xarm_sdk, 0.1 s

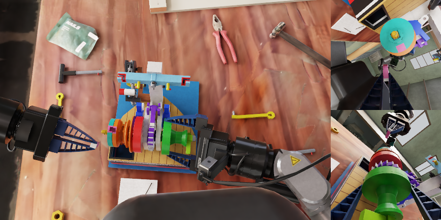R 314 -29 136, 35 92 -16, 64 -11 76, 90. L 291 147 203, -24 -88 -40, 80 -41 43, 10. Camera 134 -7 775, 37 -3 -93, -7 -100 0
right.set_servo_cartesian([314.1, -28.9, 135.6, 101.8, -38.9, 151.7])
right.set_gripper_position(757)
left.set_servo_cartesian([290.9, 146.7, 203.3, 133.2, 53.9, 22.0])
left.set_gripper_position(81)

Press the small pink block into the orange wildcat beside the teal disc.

right.set_gripper_position(626)
left.set_servo_cartesian([314.0, 127.4, 214.8, 140.0, 66.1, 35.8])
left.set_gripper_position(0)
